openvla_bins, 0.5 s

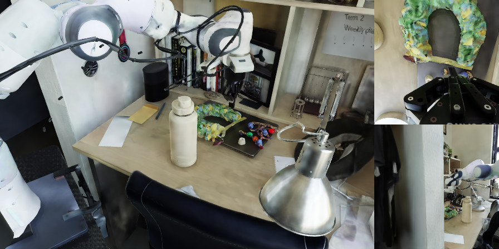R 170 -78 1045, 2 80 59, 56 -50 66, 0. Camera 683, 0 -81 -58

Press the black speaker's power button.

100 97 154 127 123 125 1
